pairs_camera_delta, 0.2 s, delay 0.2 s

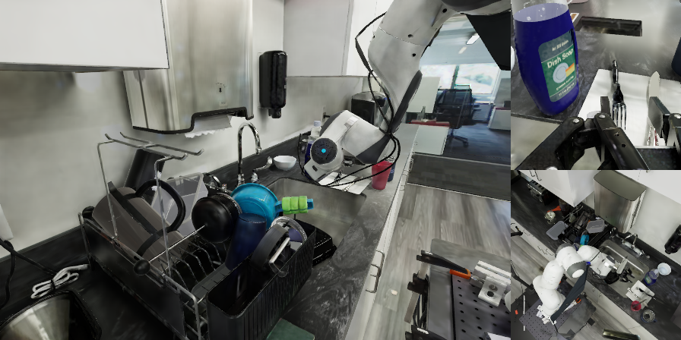R 315 -28 980, 38 7 92, 92 12 -38, 42. Camera 437, -1 -94 -34

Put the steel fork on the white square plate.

done
